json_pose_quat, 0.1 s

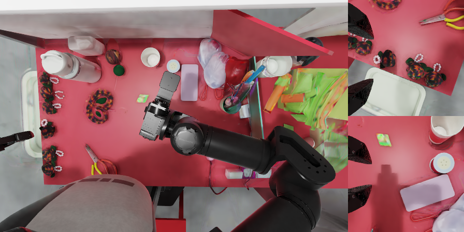R 245 -132 99, 4 -1 -100, -36 -93 -1, 41. L 147 375 146, -3 -5 -100, -33 94 -4, 78. Camera 296 -203 848, -10 4 -99, -1 -100 -4
{"right": {"position": [0.245, -0.132, 0.099], "rotation": [0.001, -0.983, 0.182, -0.019], "gripper": 0.041}, "left": {"position": [0.147, 0.375, 0.146], "rotation": [0.017, 0.165, -0.986, 0.022], "gripper": 0.078}}

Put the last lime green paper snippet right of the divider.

{"right": {"position": [0.259, -0.099, 0.091], "rotation": [0.000, -0.980, 0.198, -0.011], "gripper": 0.042}, "left": {"position": [0.147, 0.376, 0.146]}}
